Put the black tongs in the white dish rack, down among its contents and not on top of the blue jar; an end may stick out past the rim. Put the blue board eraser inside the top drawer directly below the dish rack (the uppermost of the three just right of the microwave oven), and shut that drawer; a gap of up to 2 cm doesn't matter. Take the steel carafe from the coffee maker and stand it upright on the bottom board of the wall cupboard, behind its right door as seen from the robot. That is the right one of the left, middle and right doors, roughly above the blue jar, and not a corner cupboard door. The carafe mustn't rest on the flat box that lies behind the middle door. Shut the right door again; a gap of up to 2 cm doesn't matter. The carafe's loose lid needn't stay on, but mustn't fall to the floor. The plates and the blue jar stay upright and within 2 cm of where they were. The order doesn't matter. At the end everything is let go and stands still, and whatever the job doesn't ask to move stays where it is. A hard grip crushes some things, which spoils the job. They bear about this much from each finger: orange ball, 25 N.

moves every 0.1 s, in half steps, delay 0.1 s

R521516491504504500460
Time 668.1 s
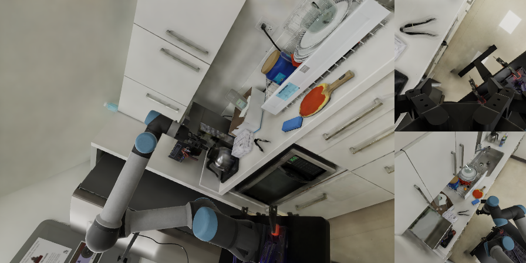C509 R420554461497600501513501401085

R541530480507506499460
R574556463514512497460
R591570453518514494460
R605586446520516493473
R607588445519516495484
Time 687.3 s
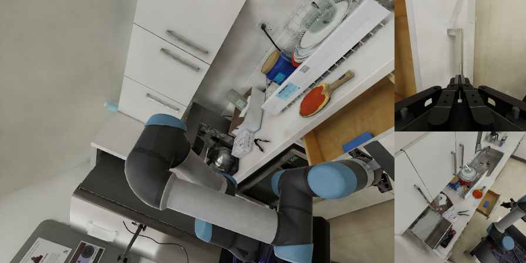C509 R498655377524581553465558426001

R515580500519500491499
R513564499514500493499
R507534499506500496499
R503514497
R502498496
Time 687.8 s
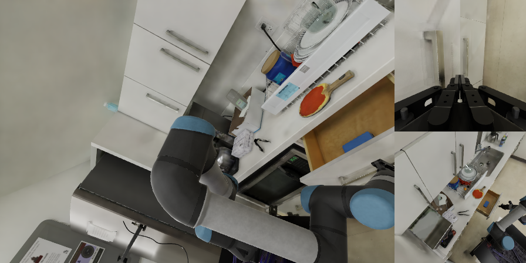C509 R500668377528575560468567433001

R502498496
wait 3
R509498515
R516498528
R523498544
R522500550
R529500566
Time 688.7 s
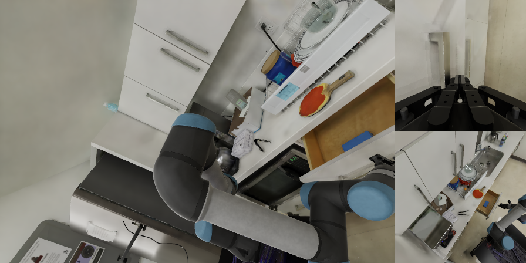C509 R503668382528575560468566432001

R533502577
R536502584
R537502583
R536500584
R536500584
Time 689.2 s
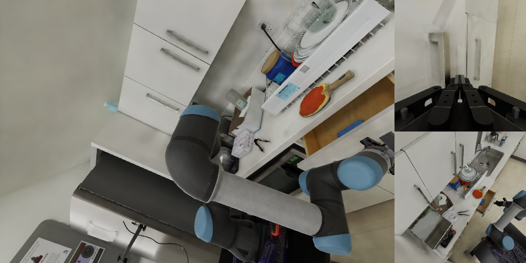C509 R511668398529575560468566432001

R536500584
R536502584
R538502585
R538502585
R532502574
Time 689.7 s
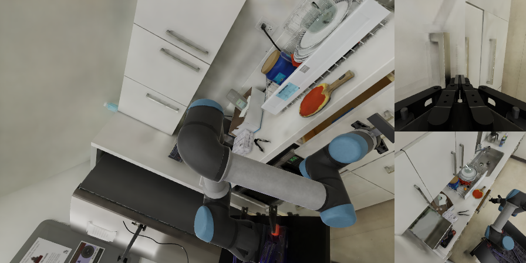C509 R520668418529575560468566432001

R526502563
R518502546
R514502538
R511502531
R510502532
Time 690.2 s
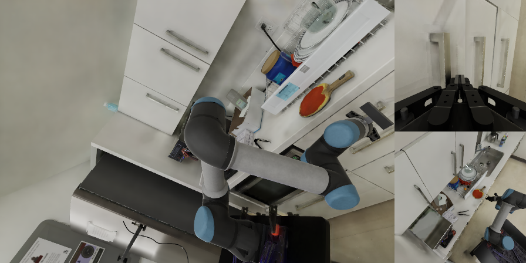C509 R525668427529575560468567433001

R506502522
R504502512
R498502504
R498504504
R498504504
R498502504
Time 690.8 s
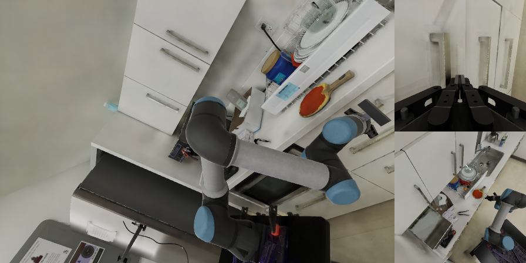C509 R526668430529575560468567433001

hold
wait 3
R488486486
R477470471
R468446463497500501499
R467434465494500500499
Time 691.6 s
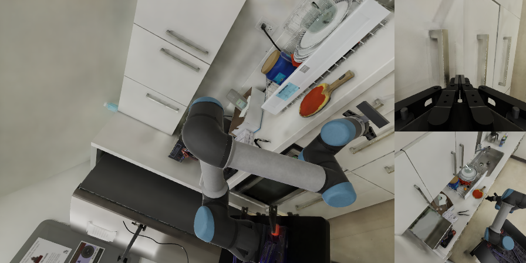C509 R523665428528575560468566433001

R464404483483496504499
R460384498475494507499
R455366514468492509499
R452366517469490507499
R446376532471480503540
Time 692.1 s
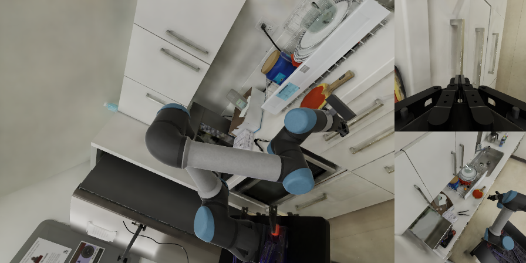C509 R513639427521586547468551420001

R439388542472470499540
R426422569478452491540
R418446583482440486540
R412472598487430484540
R412478598487428484528
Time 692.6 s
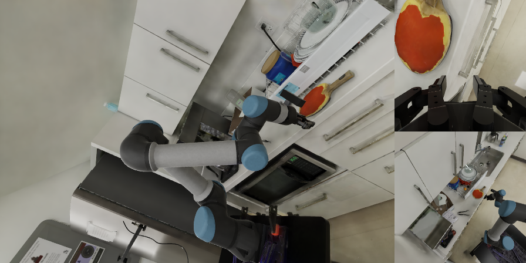C509 R496622443511592538504537407055

R413482600490426483516
R413482600490424483500
R412482602490424483500
R410484601489424485500
R411482599490426483500
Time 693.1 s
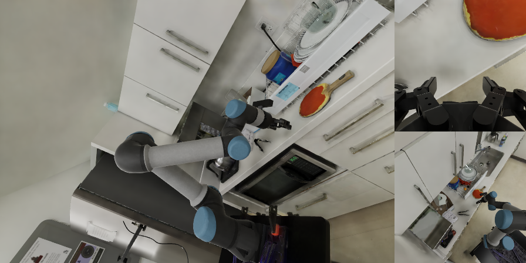C509 R478619464502594535556527422070

R412482598490426483500
R414482598490426483500
R415484601490426483500
R415482601490426483500
R417480602490426483500
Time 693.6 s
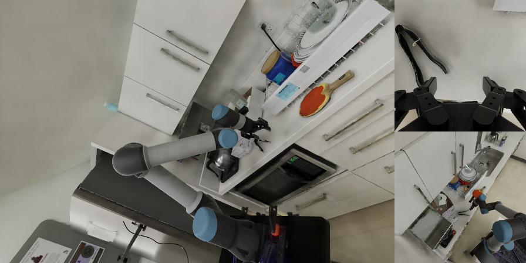C509 R458616488496596527593513465070

R422482595490430483500
R426484590492434484500
R446510568494450489500
R461532551495466491500
R484550528497484497500
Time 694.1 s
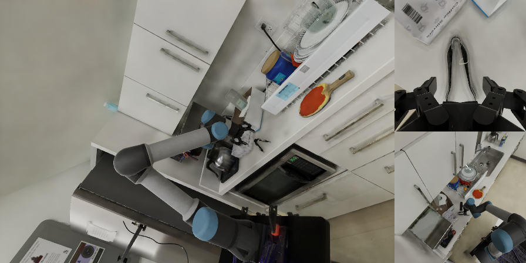C509 R441615507496598518599501514070

R492548518499492497500
R501532507
R501514503
hold
hold
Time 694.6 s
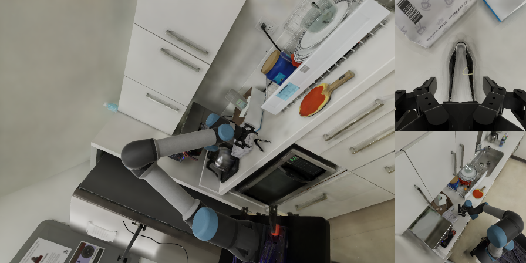C509 R439623511496598517598500519070

hold
R503516497
R505532498
R505540498
R504534500
R502528501
R502526501
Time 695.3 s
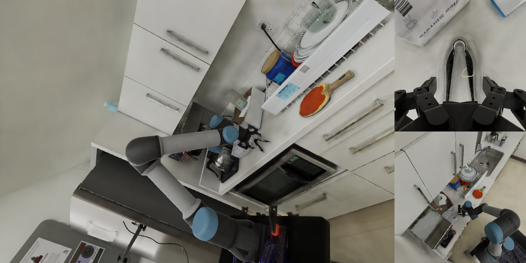C509 R440629511497598517598500519070

R500518500500500500460
R499508497500500500460
R499502497500500500460
R499500497500500500460
R501500498500500500464
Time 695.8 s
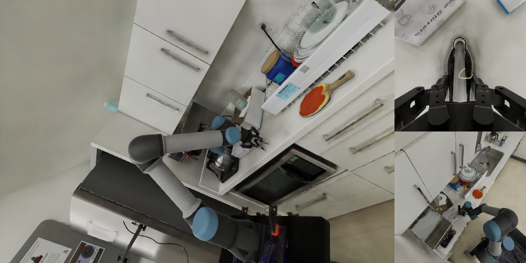C509 R440631511497598517598500519030

R501500498500500500475
R501500498500500500478
R501500498500500500478
R501500498500500500478
hold
R500472500
R500446500
R504414500
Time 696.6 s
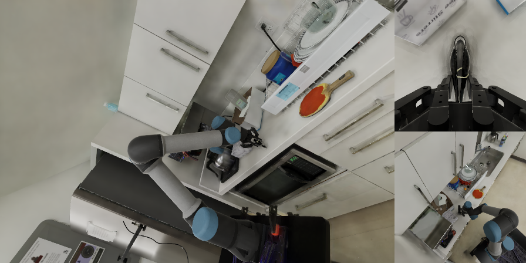C509 R440629511496598517598500519023

R508400501
R530392502500508500490
R548394500499514502490
R582406500501526503490
R602412499501530503490
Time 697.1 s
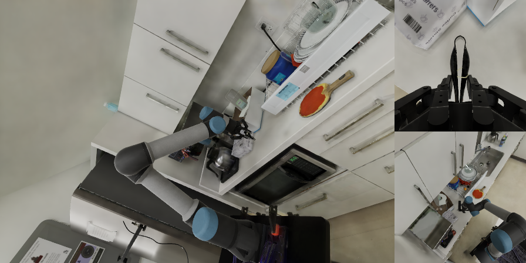C509 R445608511496599517599502514023

R621424500503536503490
R623428501502536505490
R629444508502536505490
R628456514500536506490
R629476523500532504490
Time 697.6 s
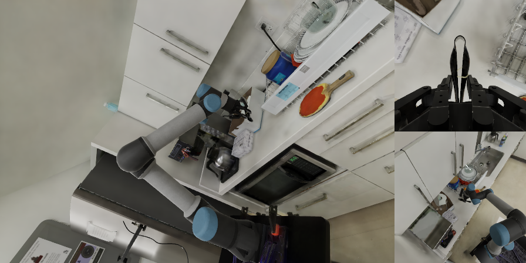C509 R472592511498598519599505487023

R626486526500532504490
R624500530500528504490
R624508534500528504490
R622514535500526504490
R619514536500526504490
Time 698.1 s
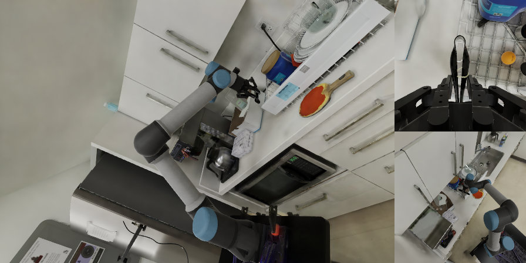C509 R500591518499598519593508464023

R594512528500520504490
R573510522501516503490
R537504511502508501490
R517502505
hold
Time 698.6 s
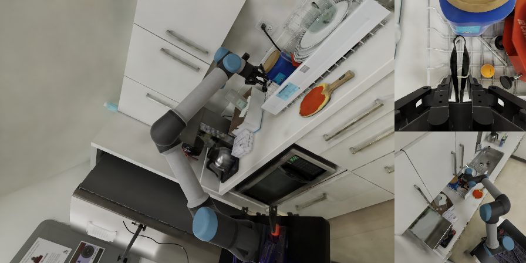C509 R517593523499598520587510453023

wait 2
R507516514
R514532530
R514558530
R509574521
R502588510
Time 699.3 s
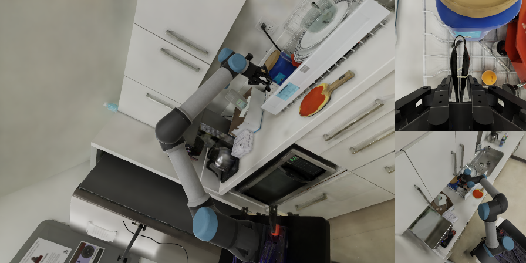C509 R520600526499598520587511453023

R500592506
R497594503
R496594500
R496576500
R496560500
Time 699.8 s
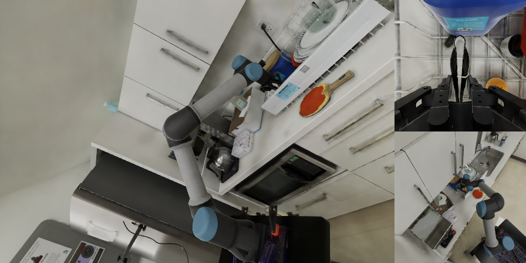C509 R520620527499598520587510452023

R497544503
R497542501
R497526501500500500528
R496514500500500500528
R496504500499500502528
